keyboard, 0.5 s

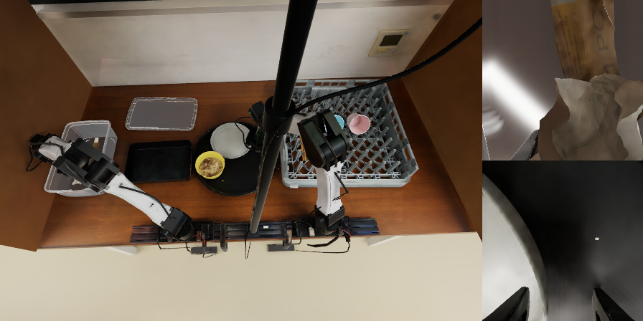R 36 891 543, -31 95 11, 88 33 -35, 41. L -656 884 419, -15 99 7, 99 15 7, 27. Camera 916, -1 88 47, 100 2 0

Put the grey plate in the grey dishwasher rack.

R> a1 f1 x41 L> d1 z55
